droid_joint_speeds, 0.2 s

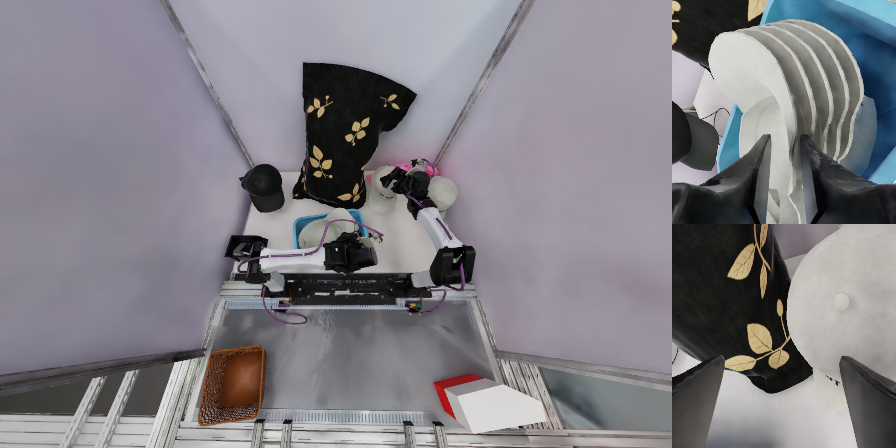R joints 5 82 65 1 -10 30, 449 -213 274, 93 28 -26, 11 -85 -52, 83. L joints -86 92 87 -57 -58 -4, 170 -3 256, 86 -17 -47, -49 -50 -71, 21. Camera -166 17 955, 49 3 -87, 1 -100 -3

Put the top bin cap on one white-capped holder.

[0.00, 0.00, 0.00, 0.00, 0.00, 0.00, 0.00, -0.02, 0.03, -0.01, 0.02, -0.03, 0.01, 0.82]
